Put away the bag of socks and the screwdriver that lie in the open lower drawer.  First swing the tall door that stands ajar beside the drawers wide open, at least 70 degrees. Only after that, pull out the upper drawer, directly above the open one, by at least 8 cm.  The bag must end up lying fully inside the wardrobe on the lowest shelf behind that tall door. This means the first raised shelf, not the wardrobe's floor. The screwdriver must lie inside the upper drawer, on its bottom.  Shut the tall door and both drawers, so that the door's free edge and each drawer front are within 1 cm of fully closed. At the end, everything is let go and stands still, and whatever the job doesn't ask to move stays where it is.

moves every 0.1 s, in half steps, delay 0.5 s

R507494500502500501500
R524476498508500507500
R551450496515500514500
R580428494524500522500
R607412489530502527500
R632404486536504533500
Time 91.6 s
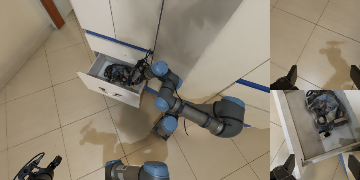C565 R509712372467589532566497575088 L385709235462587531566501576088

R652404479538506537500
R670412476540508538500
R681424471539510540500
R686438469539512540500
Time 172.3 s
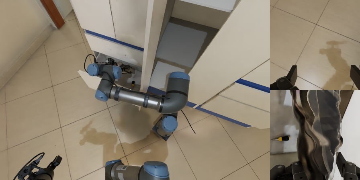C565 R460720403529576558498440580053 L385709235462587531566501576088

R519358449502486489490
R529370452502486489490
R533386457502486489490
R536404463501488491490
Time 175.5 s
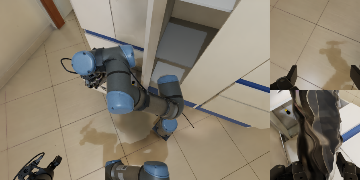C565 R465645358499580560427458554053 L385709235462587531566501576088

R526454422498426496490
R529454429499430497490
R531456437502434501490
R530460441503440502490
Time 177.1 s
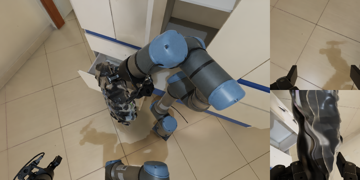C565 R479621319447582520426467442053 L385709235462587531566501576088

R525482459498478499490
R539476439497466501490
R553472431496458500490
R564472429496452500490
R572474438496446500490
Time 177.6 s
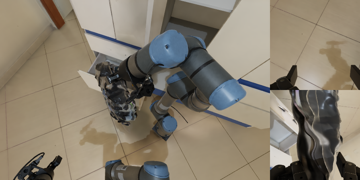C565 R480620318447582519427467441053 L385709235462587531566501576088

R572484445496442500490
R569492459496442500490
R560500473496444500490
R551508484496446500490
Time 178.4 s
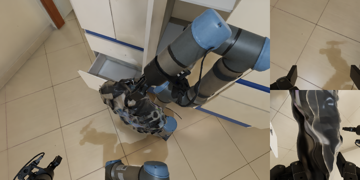C565 R500613298446582482472463411053 L385709235462587531566501576088

R504504500498490499490
hold
hold
hold
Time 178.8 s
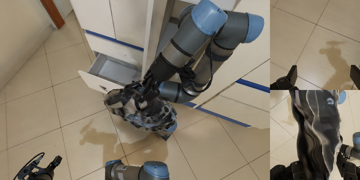C565 R506616297454582467496461408053 L385709235462587531566501576088

hold
hold
hold
hold
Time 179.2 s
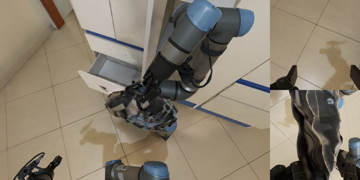C565 R507616298455582465500461408053 L385709235462587531566501576088

hold
hold
R504504509503502499490
R513514536510506499490
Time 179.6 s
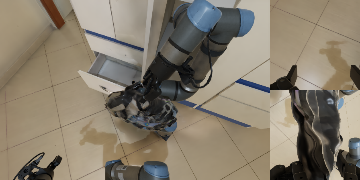C565 R507616298455582465500461408053 L385709235462587531566501576088

R531530570515512498490
R548544592518516497490
R557554592517516494490
R554554577516514493490
R540540550510508495490
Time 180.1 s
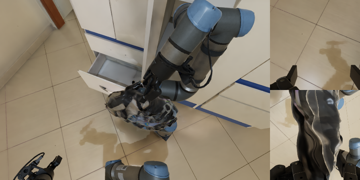C565 R507617299455583467499462407053 L385709235462587531566501576088

R521520524504504498490
R506504506
hold
hold
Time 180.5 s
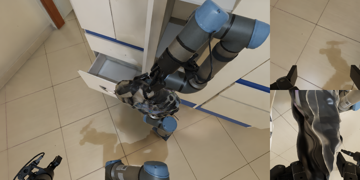C565 R516626315456588481489474404053 L385709235462587531566501576088

hold
R507498504
R524496507494504499490
R547492512488506497490
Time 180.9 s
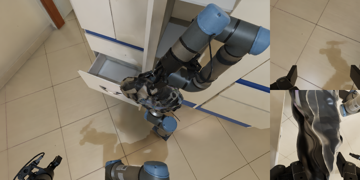C565 R519629317456588483487475404053 L385709235462587531566501576088

R568486511481510496490
R584478508478510498490
R593470500475512503490
R593464488473510510490
R588458481474510512490
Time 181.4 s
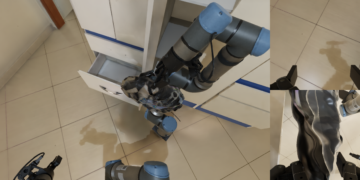C565 R522628318457588481485472405053 L385709235462587531566501576088

R579456473477510514490
R566458472482508515490
R549466473488506516490
R530476481491504511490
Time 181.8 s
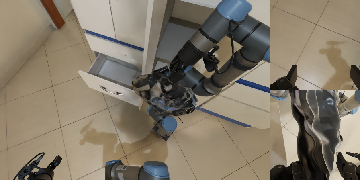C565 R538623319454584472479459411053 L385709235462587531566501576088

R514488492497502505490
R505496499
hold
hold
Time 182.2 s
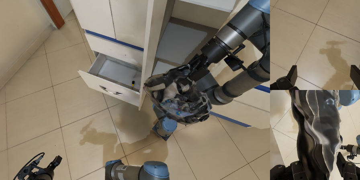C565 R550616314445576464479446418053 L385709235462587531566501576088

hold
R508510519503512499490
R533536566514540497490
R580566623525578494490
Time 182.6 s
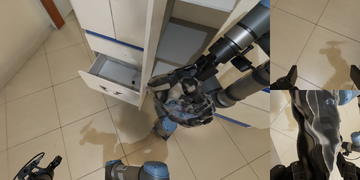C565 R552615313443574464480445419053 L385709235462587531566501576088

R638586655534604490490
R680586647535612488490
R686570609532598489490
R640544563521568492490
R570520523510532495490
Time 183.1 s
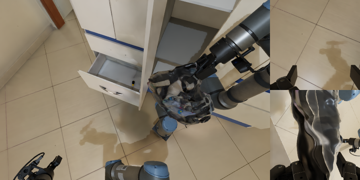C565 R557620323439577482462451422053 L385709235462587531566501576088

R519506504503510499490
hold
hold
hold
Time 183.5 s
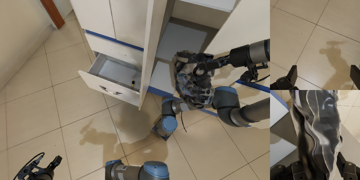C565 R588633344449579534418468452053 L385709235462587531566501576088

hold
R492494509500506500490
R471484534503528499490
R444470574509558501490
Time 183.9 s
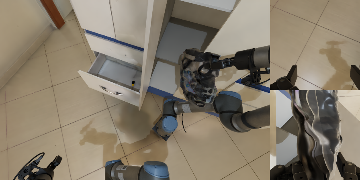C565 R590634345451579537416469455053 L385709235462587531566501576088

R430464617513588501490
R437466656520608502490
R463474686526620504490
R500490703533624503490
R541504700536620503490
R574518680537610501490
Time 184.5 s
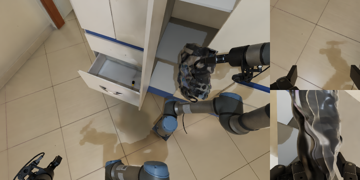C565 R582630355464577553407470480053 L385709235462587531566501576088

R594524647535594500490
R591524606530572497490
R565518562520546498490
R531508526508520498490
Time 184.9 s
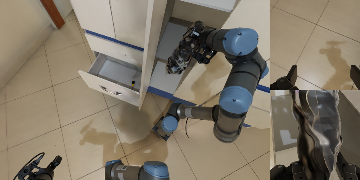C565 R580627390513564575417465544053 L385709235462587531566501576088

R508502507503506499490
hold
hold
hold
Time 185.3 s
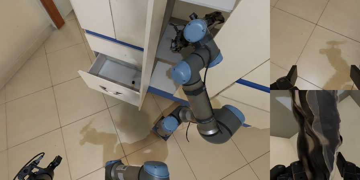C565 R595631411551550570446455571053 L385709235462587531566501576088

hold
R502504504502502501490
R506512513509508505490
R512522523520516510490
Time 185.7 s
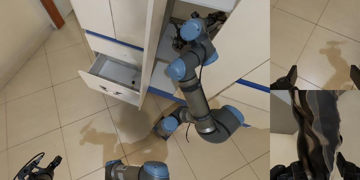C565 R596631412552549570448454572053 L385709235462587531566501576088

R521534531531522514490
R530546532538528518490
R542556527542532520490
R549562520546534521490
R555566510547532519490
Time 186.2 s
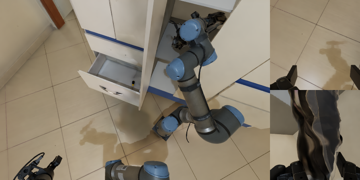C565 R597633414554547570452449571053 L385709235462587531566501576088

R554568500545528518490
R550560490537524515490
R542550488530520513490
R528530491518514509490
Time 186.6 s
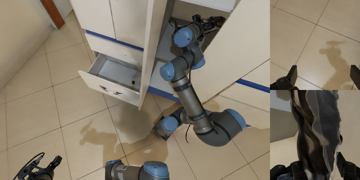C565 R603642419562536569472428563053 L385709235462587531566501576088

R515514495510506503490
R504502498
hold
hold
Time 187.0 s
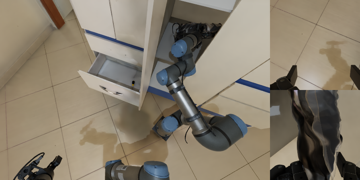C565 R612653419570526566488412546053 L385709235462587531566501576088

hold
R500502500
R497508505503500502490
R493516512507498504490
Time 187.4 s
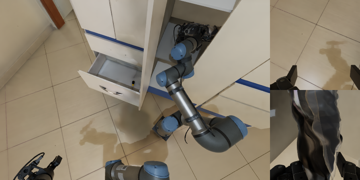C565 R614655418572524566491410543053 L385709235462587531566501576088

R490524517510498506490
R489534522512496507490
R489540522514496508490
R490544520516494508490
R492544516518494509490
R495546513519494507490
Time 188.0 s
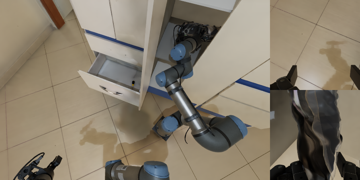C565 R613657420571523567492408539053 L385709235462587531566501576088

R497546510519494507490
R498546503519494507490
R503542499517496506490
R503536495516496505490
